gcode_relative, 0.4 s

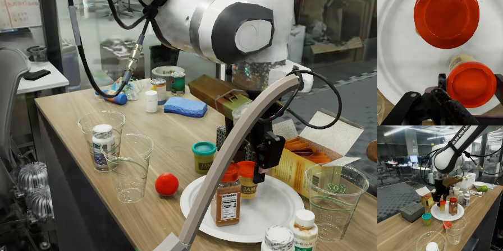R 635 46 67, -3 1 -100, 1 100 1, 51. Camera 204 -490 472, 45 79 -42, 87 -50 0

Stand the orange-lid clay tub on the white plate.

G91 G1 X-0.2 Y0.6 Z-11.1 A0.0 B0.0 C0.1 S9.9
